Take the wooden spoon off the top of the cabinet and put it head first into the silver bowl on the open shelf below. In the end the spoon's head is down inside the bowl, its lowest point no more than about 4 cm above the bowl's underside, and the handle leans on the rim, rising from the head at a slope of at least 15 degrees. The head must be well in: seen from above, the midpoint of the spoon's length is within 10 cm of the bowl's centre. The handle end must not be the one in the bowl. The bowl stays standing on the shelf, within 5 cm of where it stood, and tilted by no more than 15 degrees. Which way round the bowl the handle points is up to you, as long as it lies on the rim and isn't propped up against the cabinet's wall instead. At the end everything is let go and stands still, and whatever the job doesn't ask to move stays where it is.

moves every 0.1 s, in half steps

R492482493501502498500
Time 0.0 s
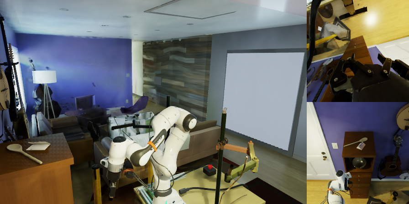C513 R439696492480598498522502403087e547601560

R484464483504502498500
R471428471507506497500
R461398460510510495500
R451368454511514497500
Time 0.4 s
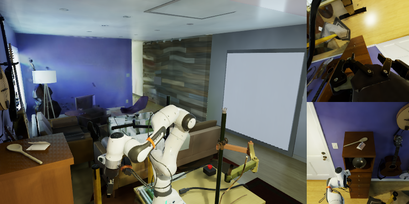C513 R437686488481598499521503402087e545600558

R443350451513516498500
R444338454512518503500
R447334456510518506500
R454330460507520511500
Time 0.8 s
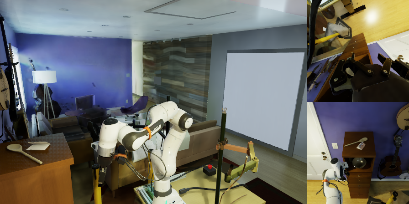C513 R430662481478597503514506401087e539597554

R460328466505520515500
R462326470503520518489
R463326473502520520489
R458326472500522523484
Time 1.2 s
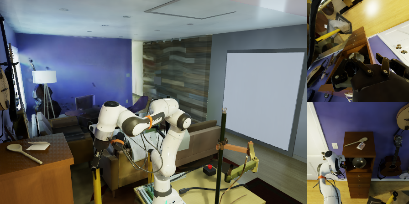C513 R426636475468595504505506400075e536596550

R454328472499524525492
R433338468501526526485
R412348463499526528492
R378380458499528528486
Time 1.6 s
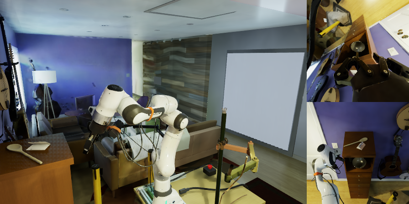C513 R418612471452588507494505400058e528595545

R349406455499528525492
R329438454500528523488
R316458451498526522494
R311476453496526521495
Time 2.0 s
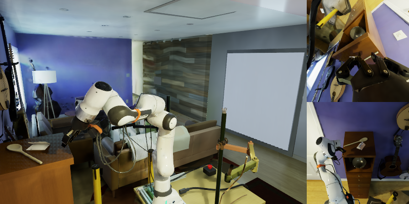C513 R395602465440578515481504402045e509596537

R312488456496526521500
R332506461496524518500
R351520463495522516500
R391526471495518511500
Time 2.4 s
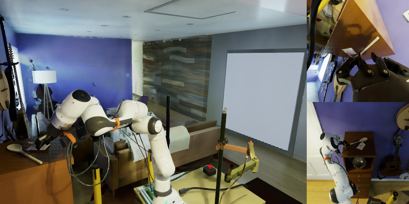C513 R370603460433571522470502404045e488602529

R420522482498514508500
R456510492498510503500
R479498499499508502500
R493492503
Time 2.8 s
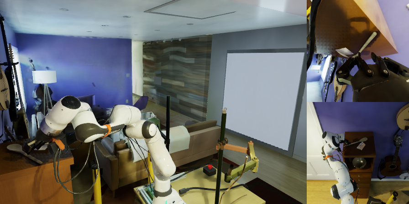C513 R363606457432569524467500405045e480607524

R499490506
R498494508
R498498508
R496500507
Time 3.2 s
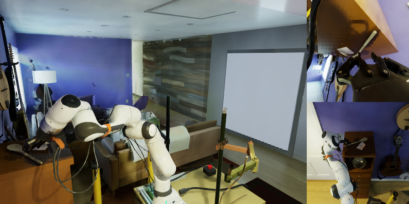C513 R363605458432569525466500406045e480608523

R496502502
hold
hold
hold
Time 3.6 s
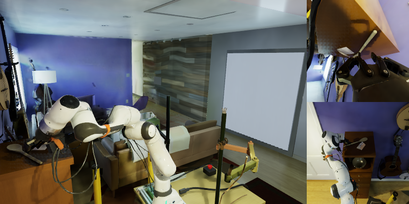C513 R362606458432569525465500406045e479608523

hold
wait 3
R503510499500500500495
R502520497500500500495
R502534497500500500492
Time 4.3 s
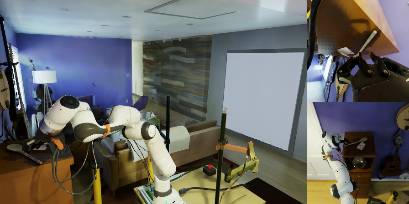C513 R362606458433569526465500406039e479608523

R503544495499500502495
R502546497499498502495
R503544502
R505534508
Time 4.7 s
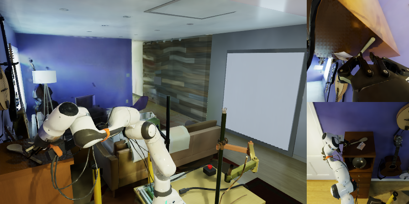C513 R362613456432569526464500407034e480608524

R508528510
R514522516
R520520521
R526516534498498499495
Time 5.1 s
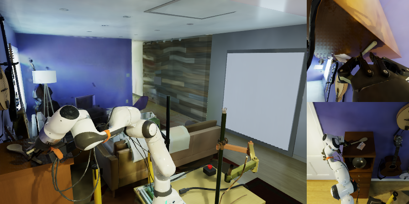C513 R362615457432568526464501407033e482606526

R531512545498498499495
R531510545
R529510541
R523510531
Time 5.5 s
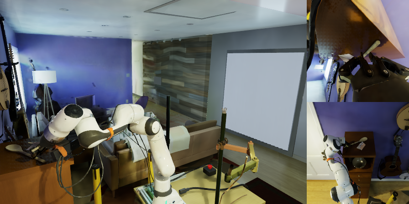C513 R364615462432568527464501407028e486603529

R518512520
R514514511497498498495
R512514507497498498495
R509512505
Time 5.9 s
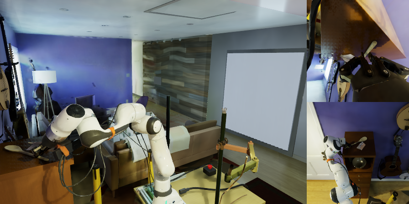C513 R365615463432568527464501407023e488602531

R509510505
R507508504
R506506501
R503504499
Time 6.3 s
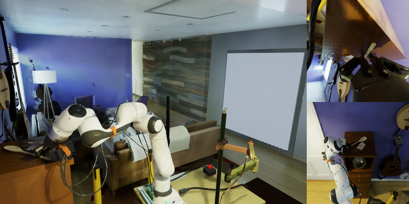C513 R366616464432569526465500406023e490601532

hold
hold
hold
R497500498500498500476
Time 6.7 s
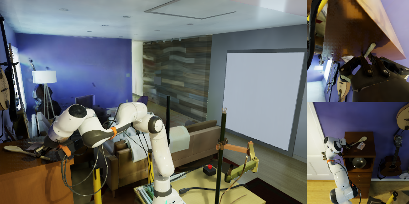C513 R367616464432569526465500406022e491600532

R497500498500498500476
R498500499500500500479
R498500499500500500489
R498500499500500500490
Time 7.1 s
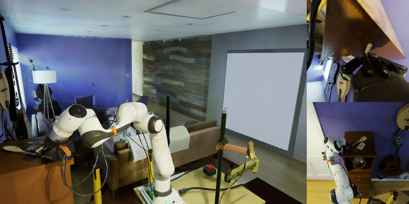C513 R366616464432569525465500406010e491600532

R498500499500500500490
R498500499500500500490
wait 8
R501488498
R503478499
R508452498
R514430497503498499490
R535404507505494496490
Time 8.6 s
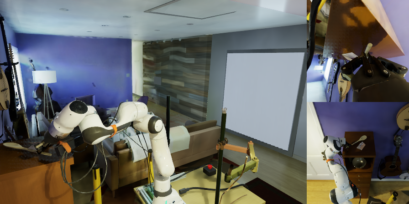C513 R367610464431568525465499406010e491600532

R552386515509492494490
R581400547508490491490
R608422577507490488490
R628456609507490485490
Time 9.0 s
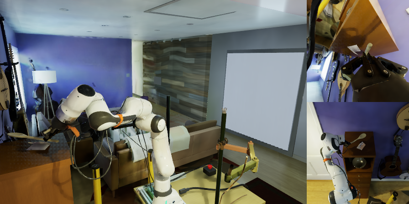C513 R377596469433571522470500405010e497599534

R640480635509494489490
R647504648510496492490
R647520651509498494490
R648530649509498494490
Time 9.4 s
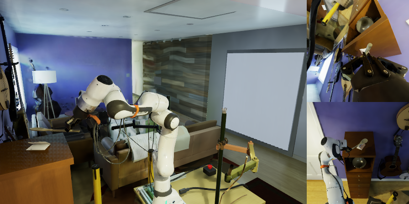C513 R396593487437575521472503404010e520595543

R650534645508498495490
R651540636507496497490
R651544629505494496490
R638552612503492495490
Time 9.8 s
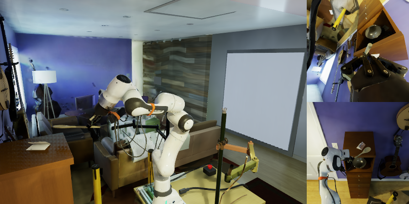C513 R416596506439576522472506404010e544599552

R623560598501490494490
R592562572501490494490
R568560553501490494490
R541544529502492497490
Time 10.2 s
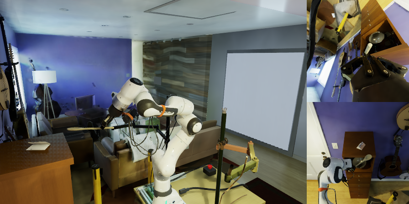C513 R429603517441578520475506403010e558606560

R519528514504492498490
R508514502503494499490
R503506499503494499490
hold
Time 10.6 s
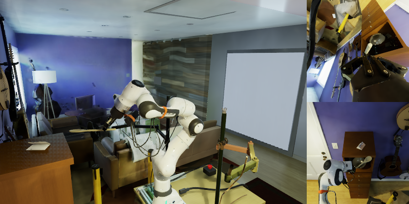C513 R431605519441578520476506403010e561608561

hold
hold
hold
hold
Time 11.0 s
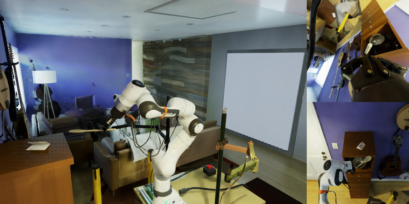C513 R431605518441578519478507403010e561608562

hold
hold
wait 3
R502522501499498497490
R502542504499496495490
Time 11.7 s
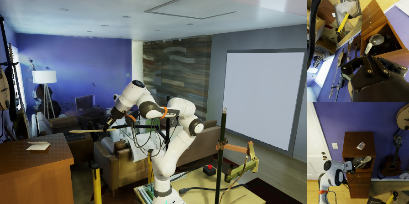C513 R431607518441579519479507403010e561608562

R497580501497492489490
R491608499498486485490
R468630487497480482490
R449642476496474484490
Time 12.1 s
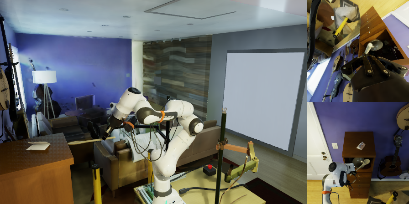C513 R428622517446583513487507401010e560609565

R430644465496470484490
R419644456496470484490
R412640449496468484490
R405636444496468484490
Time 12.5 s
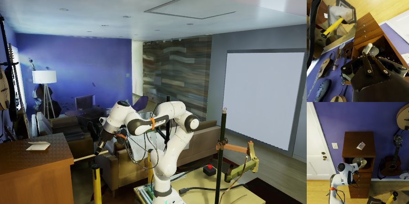C513 R417644512451587502503504400010e553605567

R403632443496468484490
R402632442496468484490
R407624446496470484490
R412616449497472486490
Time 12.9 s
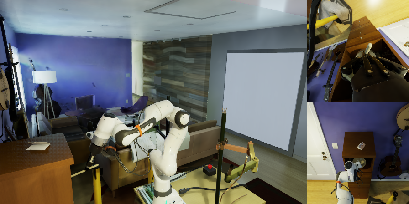C513 R403664504458590492519500402010e537598563

R427602455498478487490
R437588462499480490490
R450568467500486493490
R458552472501488494490
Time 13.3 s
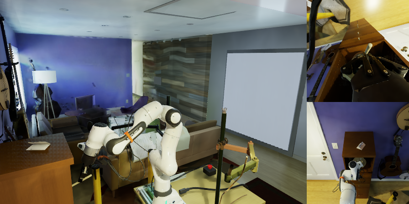C513 R395678500463592487528498404010e524595559

R467538477500492496490
R473526479502494497490
R478516482
R483510485
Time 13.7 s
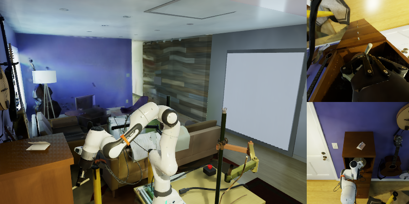C513 R392683499465593487530498405010e519594556

R487504487
R490500489
R492498490
R493498489
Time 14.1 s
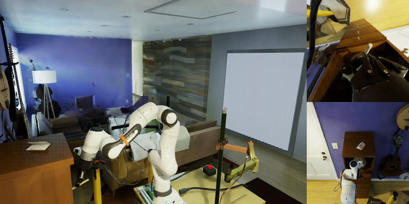C513 R391683498464592487530498405010e518594556

R494500491
R497502493
hold
hold
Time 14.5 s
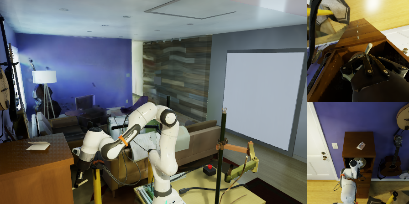C513 R390683497465593487531498405010e517594555

hold
R505498503
R503498502
R503498502
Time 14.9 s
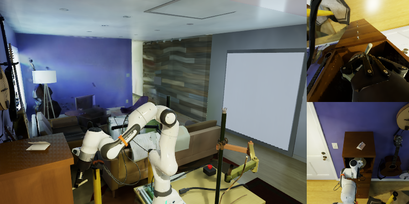C513 R390683497465593487531498405010e517594555

hold
hold
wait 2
R502498501499500502525
R503496502499500502525
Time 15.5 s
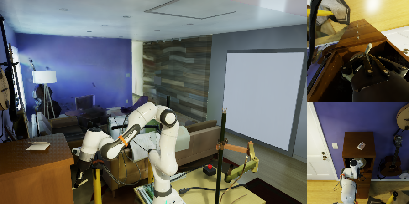C513 R390683497465593487531498405014e517594555

R503492502500500500539
R506488501500500500531
R511476505500500500522
R513462506499500502513
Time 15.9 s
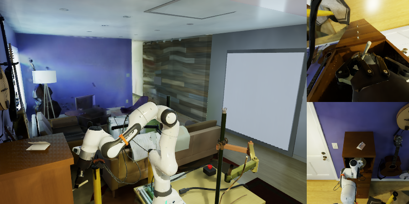C513 R391681498465593487531498405047e519594556

R522430511497500510511
R529404518494500517507
R543378526491500530537
R557364537490500539532
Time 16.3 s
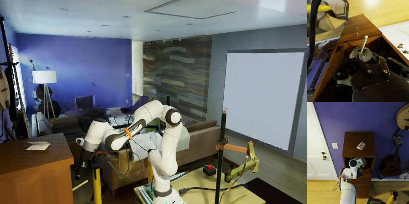C513 R393666499457589482531495405060e527596561

R566398542492500540530
R568436546492502540523
R548478536496504530514
R529504525500504519505
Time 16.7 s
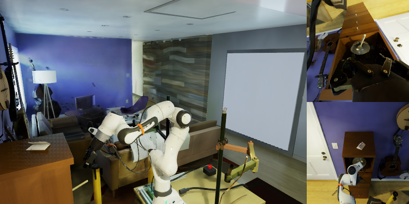C513 R402654503445580476533494406087e543601570

R512512514503504511500
R498512508504506509500
R491508506505506508500
R491506506505506508500
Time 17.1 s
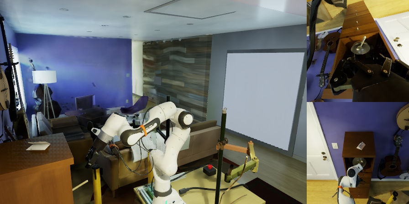C513 R403655504443579476533495406087e546603571

R492506505503506507500
R495504501
R497502501
hold
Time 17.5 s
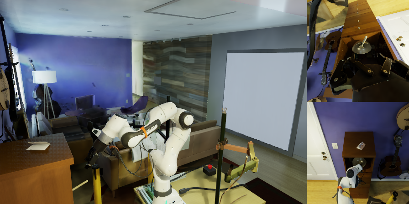C513 R403655505441578478531497405087e547602570

hold
hold
hold
hold
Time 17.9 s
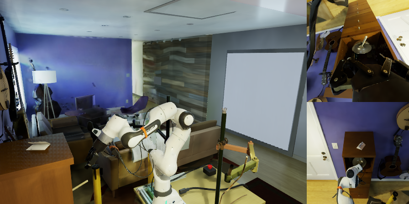C513 R402655505441578478531497405087e547602570

hold
hold
hold
hold
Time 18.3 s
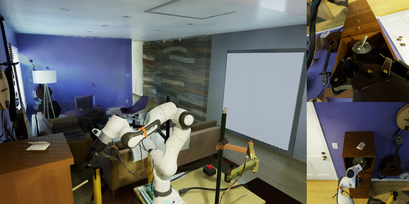C513 R402655505441578478531497405087e547602570

hold
hold
hold
hold
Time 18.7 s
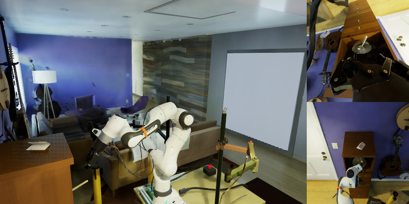C513 R402655505441578478531497405087e547602570

done
